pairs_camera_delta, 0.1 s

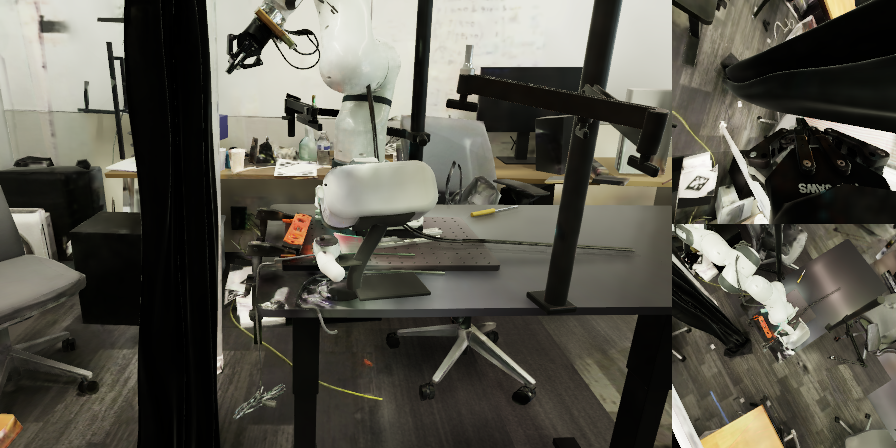R -308 -448 1558, -58 81 -10, -69 -55 -47, 0. Camera 435, 0 -95 -32

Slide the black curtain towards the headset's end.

position x=-61 y=-4 z=+14 rotation rx=-1.5 ry=+1.1 rz=-0.2 grip=+1
